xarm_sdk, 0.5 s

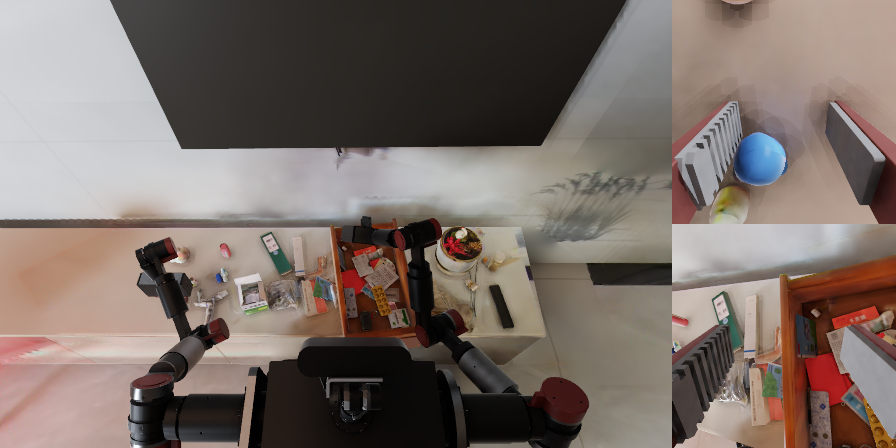R 513 -24 282, 54 33 -77, 8 -94 -34, 54. L 422 583 19, 0 1 -100, 0 100 1, 45. Camera -102 19 1236, 57 1 -82, 0 -100 -1
right.set_servo_cartesian([512.7, -24.3, 281.6, -156.0, -32.2, -8.4])
right.set_gripper_position(660)
left.set_servo_cartesian([422.4, 582.7, 18.9, 179.4, -0.3, 179.8])
left.set_gripper_position(547)

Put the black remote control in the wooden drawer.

right.set_servo_cartesian([512.7, -24.2, 281.6, -155.9, -32.2, -8.4])
right.set_gripper_position(656)
left.set_servo_cartesian([423.6, 583.1, 48.3, 179.3, 0.0, 179.8])
left.set_gripper_position(549)
